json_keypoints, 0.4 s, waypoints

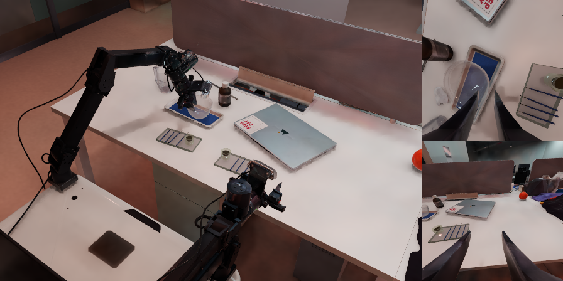R 245 -313 150, 99 -6 -11, -6 -100 -5, 55. L 505 141 84, 30 -23 -93, -92 -33 -22, 29. Camera -508 -617 940, 65 43 -63, 56 -83 0
{"right": {"points": [126.3, -305.9, 163.0, 247.7, -275.5, 151.3, 242.9, -350.4, 147.7]}, "left": {"points": [468.8, 169.1, 195.4, 482.8, 133.4, 79.1, 527.3, 149.6, 89.6]}}

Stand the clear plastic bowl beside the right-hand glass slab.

{"right": {"points": [126.4, -305.8, 162.7, 247.9, -275.4, 151.2, 242.9, -350.8, 147.6]}, "left": {"points": [475.8, 161.7, 163.5, 491.7, 128.7, 47.3, 530.5, 142.7, 56.3]}}
